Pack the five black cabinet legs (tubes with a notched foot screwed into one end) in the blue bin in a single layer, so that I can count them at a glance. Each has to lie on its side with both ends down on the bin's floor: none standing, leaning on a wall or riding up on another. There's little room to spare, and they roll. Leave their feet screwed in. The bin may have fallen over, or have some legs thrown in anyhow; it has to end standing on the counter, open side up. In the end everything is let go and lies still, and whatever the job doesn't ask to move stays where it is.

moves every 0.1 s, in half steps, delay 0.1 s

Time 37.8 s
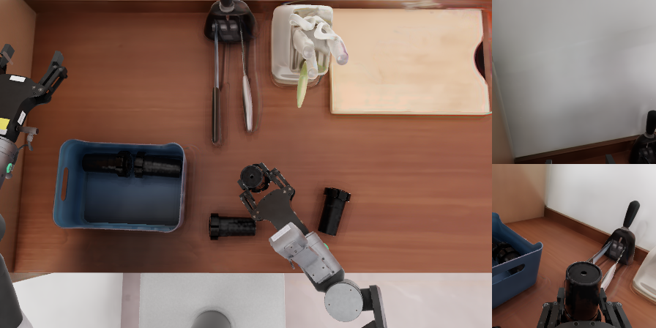C581 R501681275441520578576480562042e552665144 L421641316516523596599500484071e408672186

R412440490528460456490
R411450488528458458490
R414454490528458458490
R414460490528460456490
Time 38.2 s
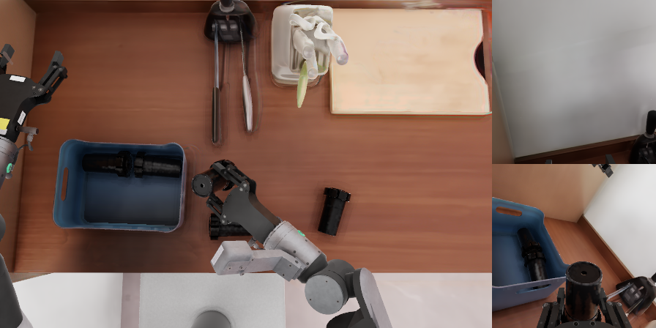C581 R483672272428528563543447573042e561665157 L421641316516523596599500484071e408672186

R412462490530460455490
R412468490528458458490
R412472492528460458490
R415480496530460457490
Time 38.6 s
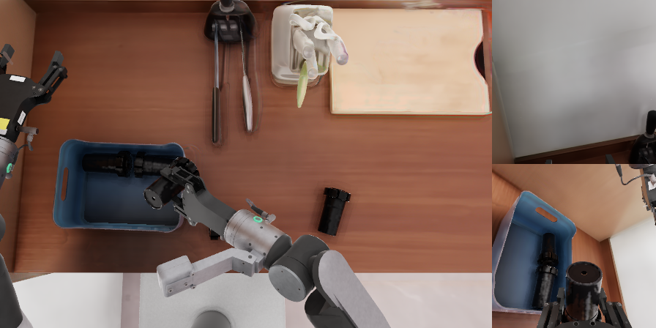C581 R465667269423543547501426568042e564665179 L421641316516523596599500484071e408672186

R412484492528458458490
R412492494528460458490e449476624
R410494495528460458490
R410502493528460456490
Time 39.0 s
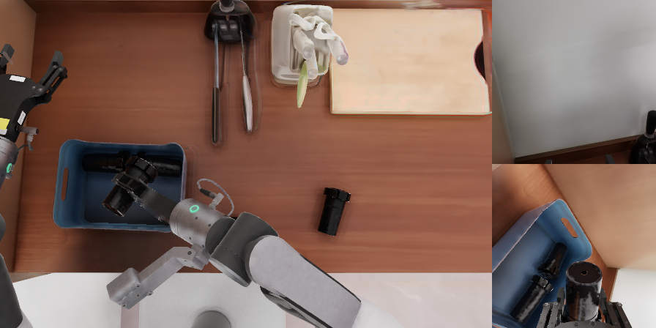C581 R446668266429562534454423544042e555659206 L421641316516523596599500484071e408672186

R410506493528460458490
R410518491526460458490e428428605
R414528492526460458490e425418600
R433534499523466462490
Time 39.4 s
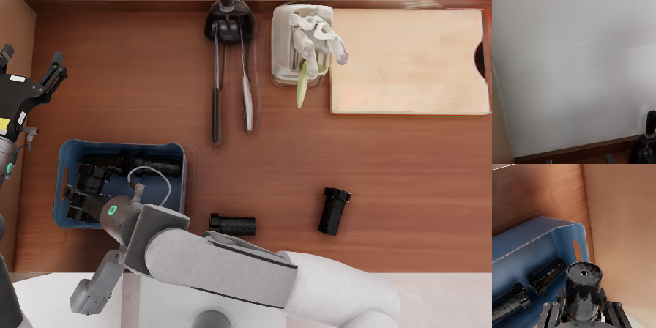C581 R430672264440575528426434517042e542651223 L421641316516523596599500484071e408672186

R445538500518474469490
R470524500510486484490e467464527
R490506499503496495490e494476517
R505498507
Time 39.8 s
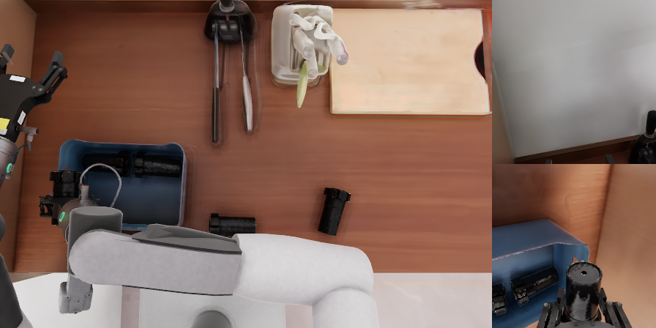C581 R421677263448581527415447498042e532642232 L421641316516523596599500484071e408672186

R503500504
hold
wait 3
R503524504502500502490
R505548505503498506490
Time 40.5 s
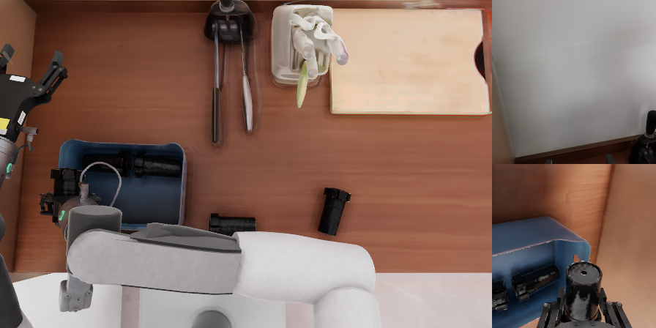C581 R421677264448581528415447497042e532641232 L421641316516523596599500484071e408672186

R508570503
R508576501500498502490e519508493
R504572497e513506494
R508568501
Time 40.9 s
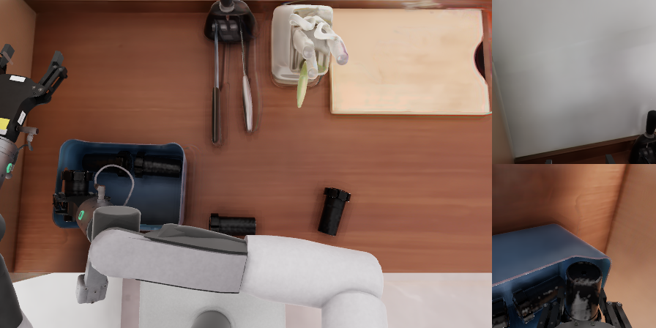C581 R421690265445579529417444495042e536644230 L421641316516523596599500484071e408672186

R502564500
R499566496
R497552494
R497538492
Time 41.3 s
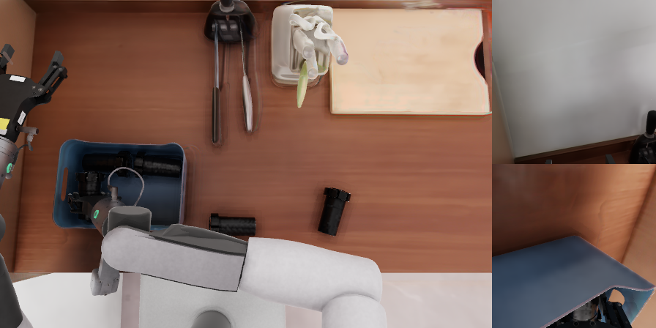C581 R422702266446579529417444496042e536647228 L421641316516523596599500484071e408672186

R495526497
R495520497
R497510496500500500514
R497504494500500500507
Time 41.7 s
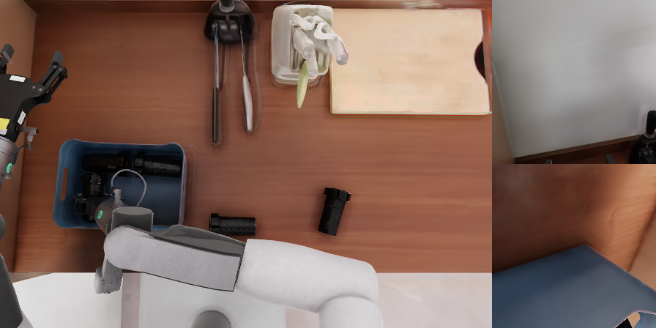C581 R421707266446579529417445496043e535648227 L421641316516523596599500484071e408672186

R497502496500500500505
R497502496
R497502496
hold
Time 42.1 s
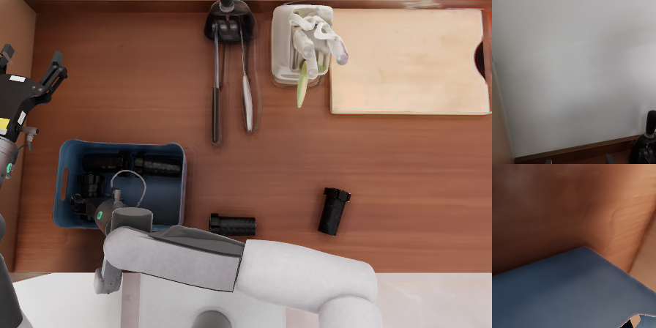C581 R421707265446579529417445496049e535648227 L421641316516523596599500484071e408672186

hold
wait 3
R500482500
R500464500
R502434502
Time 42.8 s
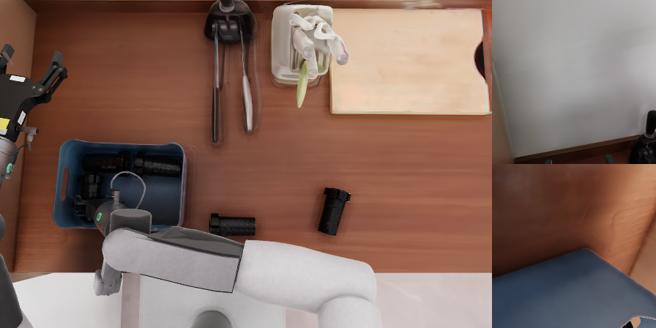C581 R421705264447580529416445496049e535647228 L421641316516523596599500484071e408672186

R507420503
R507400505
R509384505
R543396506501502496517
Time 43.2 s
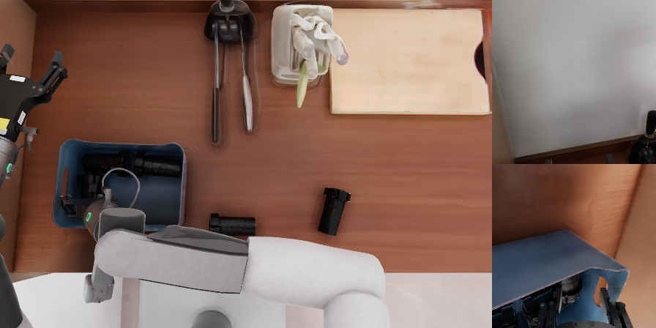C581 R423690264447580528416446497049e537644230 L421641316516523596599500484071e408672186

R575416503501504492517
R600442504500508488512e573444514
R609456501500508488500e582436508
R620470503502508484500
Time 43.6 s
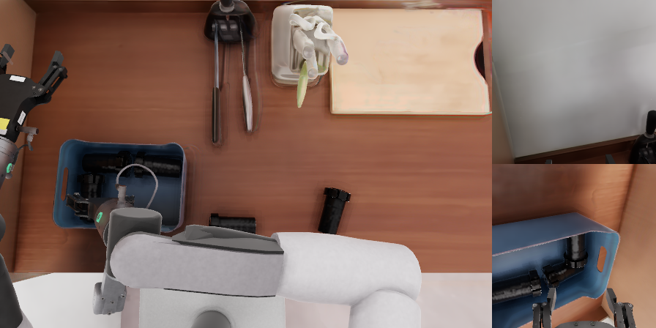C581 R439676263454584528413451501066e547636233 L421641316516523596599500484071e408672186

R619478501502508484500
R617482497500508486500
R619488495500508486500e585442474
R619494495500510484500e585434470
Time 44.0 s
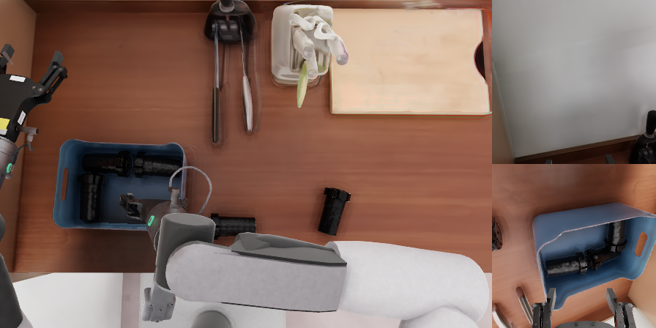C581 R463673262465589530408462506066e563628229 L421641316516523596599500484071e408672186

R623496499499510482500
R620502493500508484500
R620508491500508484500
R617512487498508484500e568456438
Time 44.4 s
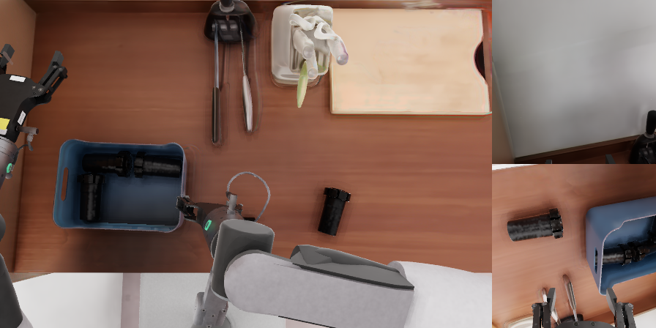C581 R487674261478593531404473513066e578618221 L421641316516523596599500484071e408672186

R617516487498510486500e563452434
R620518491500510484500
R618522489498508484500
R615530486498508484500
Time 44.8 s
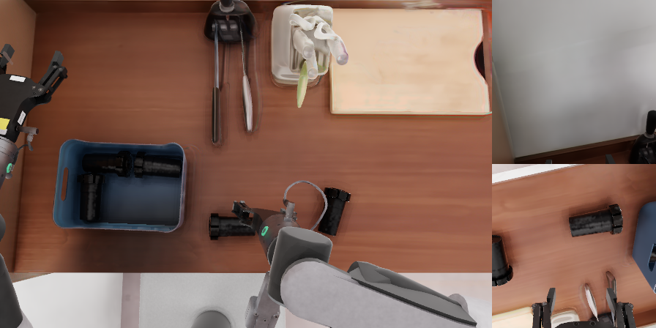C581 R511678259491595530403484519066e590611207 L421641316516523596599500484071e408672186

R613536484498510486500
R606546479496508486500
R604552479496508486500
R584550482495508491500
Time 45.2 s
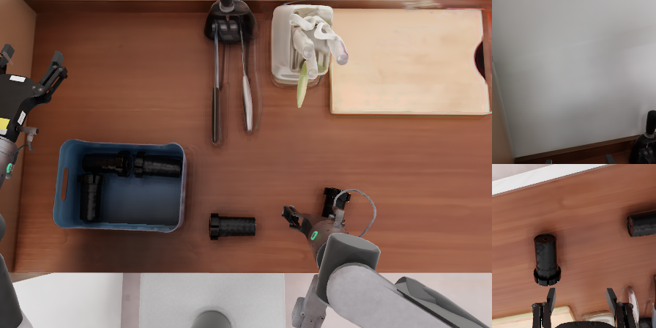C581 R535687256503596529403496524066e597609193 L421641316516523596599500484071e408672186

R567544486495506493500
R535524491497502494500
R513510494
R500500498
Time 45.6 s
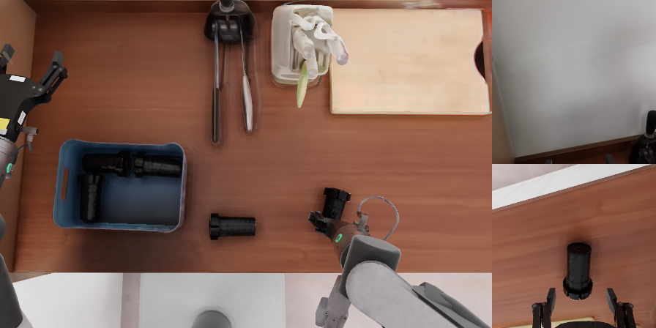C581 R544692254508596527404500527066e598608188 L421641316516523596599500484071e408672186

R500500498
hold
R501518504
R501538508
R503550508
R503554508
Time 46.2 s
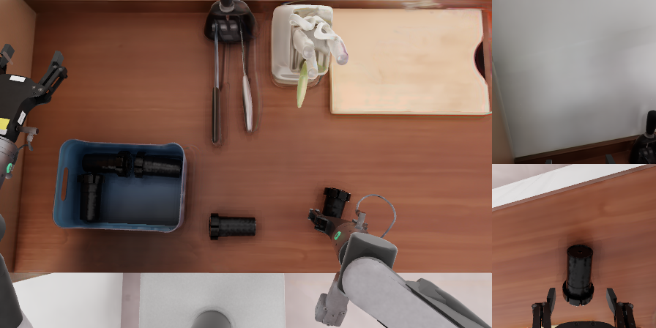C581 R544697256508596528404500527066e598609189 L421641316516523596599500484071e408672186

R503550508
R503544506
R503538508
R503536508
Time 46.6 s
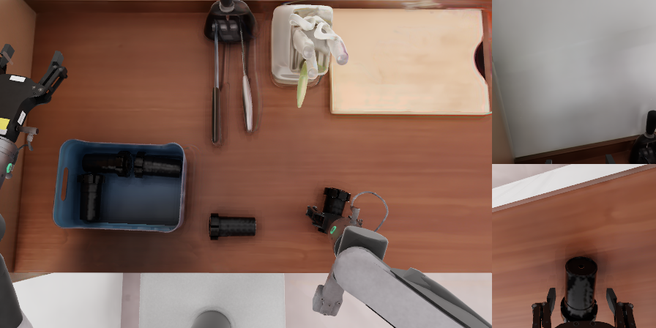C581 R545706257508596527404500527066e597612192 L421641316516523596599500484071e408672186

R501520504500502500460
R500506500500502500460
R500500500500500500460
R500500500500500500460
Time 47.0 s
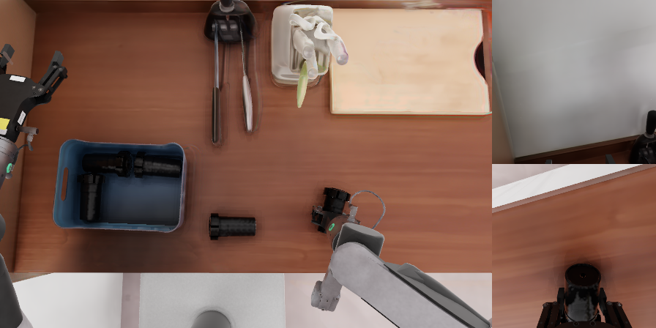C581 R545710258508596527404500527042e596613194 L421641316516523596599500484071e408672186

R500500500500500500460
R500500500500500500460
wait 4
R500476500
R498452500
